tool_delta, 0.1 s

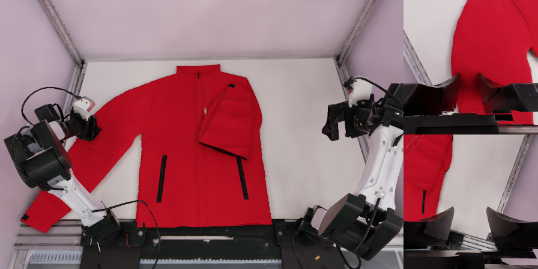R 386 729 439, -21 72 66, 96 1 29, 79. L -434 918 561, 39 59 71, 86 6 -51, 43. Camera 954, -2 87 49, 100 3 0

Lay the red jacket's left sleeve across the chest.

R500500500500500500501 L526501481507494512457
